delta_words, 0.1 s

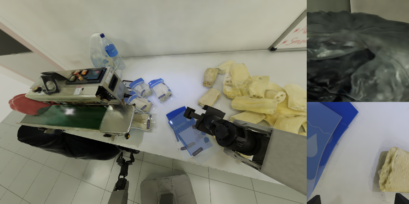R 159 441 145, -2 82 58, 46 -50 73, 61. L -399 834 -30, -15 37 92, 99 4 14, 89. Base. Camera 554, -16 86 48, 98 19 0

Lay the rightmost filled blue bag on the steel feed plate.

R left 17 away 13 tipaway 3 ccw 3 tipright 3 open 1 L right 0
